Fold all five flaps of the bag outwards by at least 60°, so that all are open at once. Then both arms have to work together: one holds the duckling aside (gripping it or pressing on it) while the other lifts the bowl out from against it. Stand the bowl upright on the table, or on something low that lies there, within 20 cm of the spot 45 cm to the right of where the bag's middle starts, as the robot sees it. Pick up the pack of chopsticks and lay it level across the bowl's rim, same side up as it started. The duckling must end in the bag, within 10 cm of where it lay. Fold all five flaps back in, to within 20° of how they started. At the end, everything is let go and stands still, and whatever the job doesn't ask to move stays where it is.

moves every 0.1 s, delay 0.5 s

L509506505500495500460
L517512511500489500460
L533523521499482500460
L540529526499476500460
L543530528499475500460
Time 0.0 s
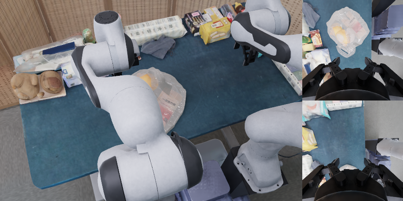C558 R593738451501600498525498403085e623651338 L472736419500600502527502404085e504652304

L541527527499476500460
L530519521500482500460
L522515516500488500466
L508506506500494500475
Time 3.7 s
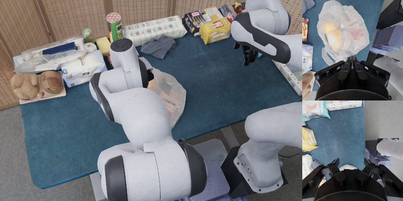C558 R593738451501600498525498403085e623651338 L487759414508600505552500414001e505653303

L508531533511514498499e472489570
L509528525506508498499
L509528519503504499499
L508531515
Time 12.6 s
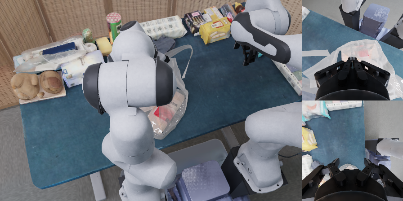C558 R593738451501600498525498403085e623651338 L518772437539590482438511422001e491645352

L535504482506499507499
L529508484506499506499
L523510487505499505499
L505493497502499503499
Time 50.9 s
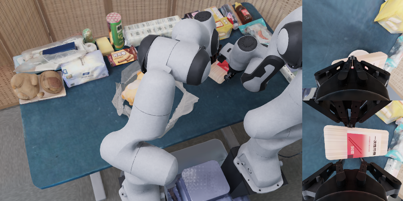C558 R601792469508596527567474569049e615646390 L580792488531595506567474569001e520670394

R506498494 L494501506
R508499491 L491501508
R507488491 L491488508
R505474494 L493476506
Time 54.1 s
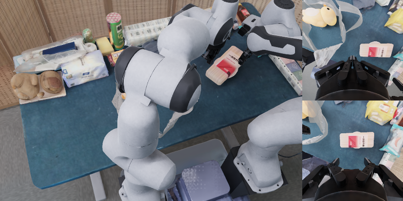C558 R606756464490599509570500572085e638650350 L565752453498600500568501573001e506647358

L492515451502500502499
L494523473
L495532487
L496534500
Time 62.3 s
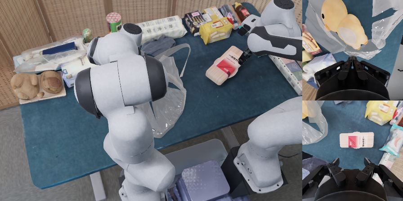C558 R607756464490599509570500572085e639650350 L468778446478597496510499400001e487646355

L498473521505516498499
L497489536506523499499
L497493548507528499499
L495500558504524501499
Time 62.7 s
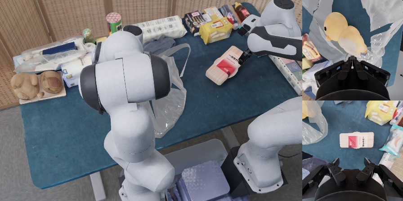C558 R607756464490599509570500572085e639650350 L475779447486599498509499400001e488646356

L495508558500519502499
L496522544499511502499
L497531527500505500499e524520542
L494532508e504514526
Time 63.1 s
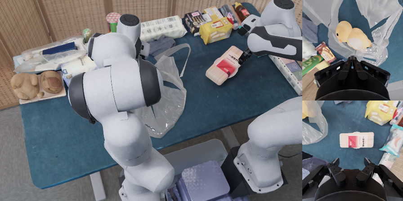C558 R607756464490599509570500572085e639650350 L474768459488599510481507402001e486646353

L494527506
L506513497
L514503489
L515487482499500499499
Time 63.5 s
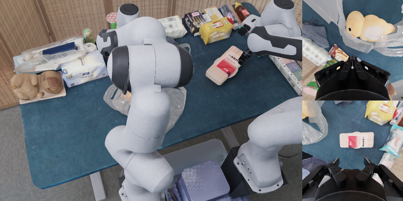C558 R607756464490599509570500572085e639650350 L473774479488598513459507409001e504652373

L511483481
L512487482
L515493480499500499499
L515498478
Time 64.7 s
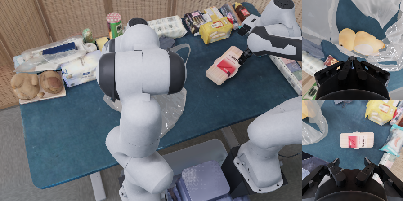C558 R607756464490599509570500572085e639650350 L484779464491599511458507409001e497648363

L543478511495469495499
L545480514495467494499
L544482516495468494499
L551486523498471493499
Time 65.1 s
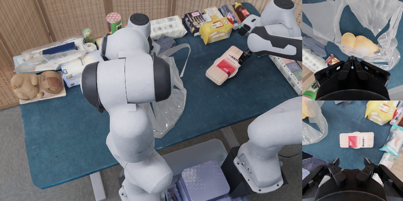C558 R607756464490599509570500572085e639650350 L488770462493599510466507406001e490646357

L557488531500474494499
L552496528501478495499
L541501523501481495499
L521516513501490497499e513508515
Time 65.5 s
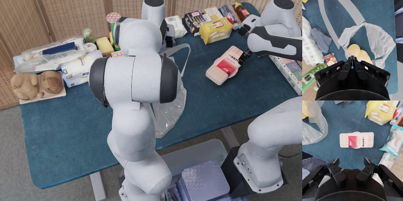C558 R607756464490599509570500572085e639650350 L505761467498600502512502401001e496646359

L511529507e511509517
L504535504
L504530503
L496511492502500494499
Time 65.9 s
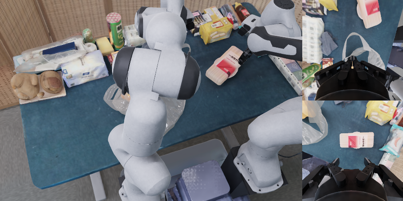C558 R607756464490599509570500572085e639650350 L527757478505600503547500412001e508650367

L486498482504500490499
L478491474508500484499
L480493473509500482499
L481500474510501482499
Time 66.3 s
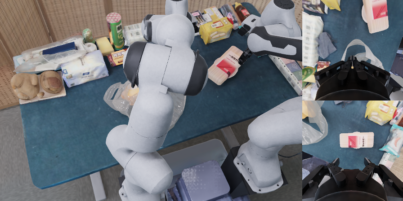C558 R607756464490599509570500572085e639650350 L532769481506600504552500415001e512653372

L481501476510501482499
L480502477510500481499
L478504477510500481499
L480510480510500481499
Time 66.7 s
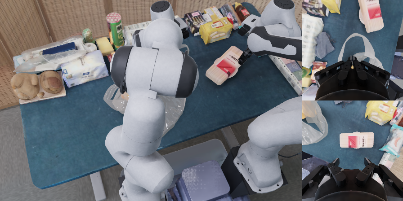C558 R607756464490599509570500572085e639650350 L526768474522597512552499415001e504649366

L481513483511500481499
L482517487510501483499
L484518490509500484499
L482501492505500491499
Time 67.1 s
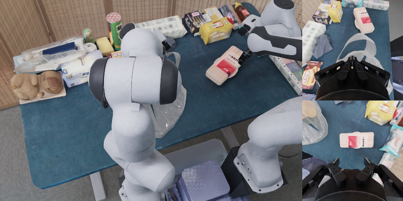C558 R607756464490599509570500572085e639650350 L517769464546585525552497414001e494646357

L478485490503500498499
L478472490
L477477486
L488492491
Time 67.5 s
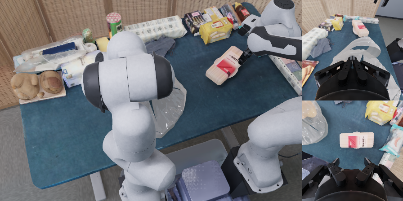C558 R607756464490599509570500572085e639650350 L509775456566566535551495414001e490646357

L498497498
L504501501
hold
hold
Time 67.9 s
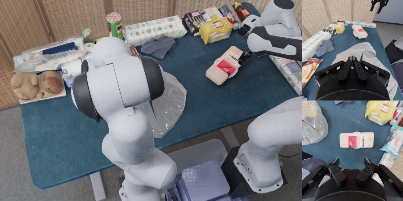C558 R607756464490599509570500572085e639650350 L500769452569562538551497414001e485645352

hold
hold
L493493493498500504540
L486487486495500509540
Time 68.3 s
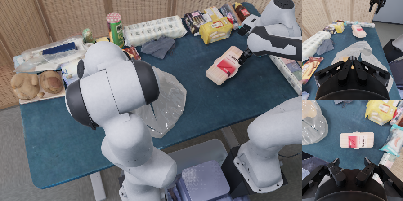C558 R607756464490599509570500572085e639650350 L498768450569562537550496414001e482645349

L475474474492500516540
L469469465489500521540
L462465458486499527540
L458461455485499529540e535511432
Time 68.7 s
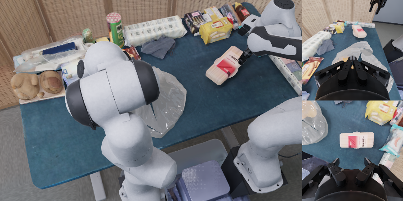C558 R607756464490599509570500572085e639650350 L498768450568563537550496414003e482645346

L459463455485499528540e540511447
L464466460487499525536
L477479474491500517527
L483486483493499512518
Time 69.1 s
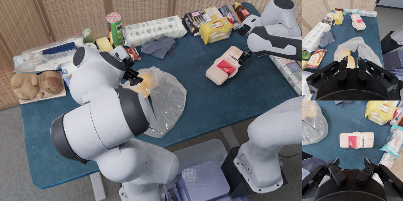C558 R607756464490599509570500572085e639650350 L488759441552580529551498414036e479647325

L491494491497499505509
L497498496
hold
hold
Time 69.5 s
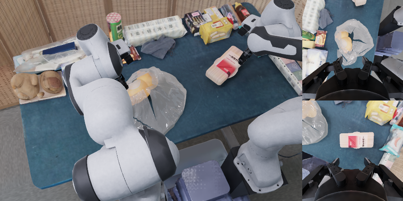C558 R607756464490599509570500572085e639650350 L473744424519597512552501414071e491651305

hold
hold
hold
hold
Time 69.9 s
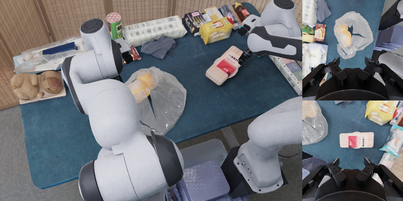C558 R607756464490599509570500572085e639650350 L470741421511599508552501415085e494652303

hold
hold
hold
hold
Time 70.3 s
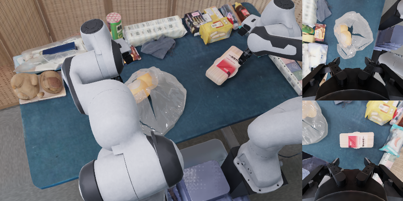C558 R607756464490599509570500572085e639650350 L470741421511599508552501415085e494652303

hold
hold
hold
hold
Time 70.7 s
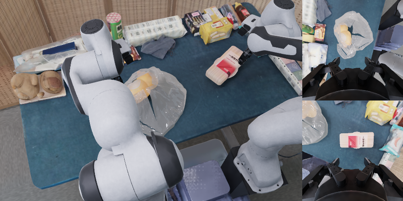C558 R607756464490599509570500572085e639650350 L470741421511599508552501415085e494652303

done
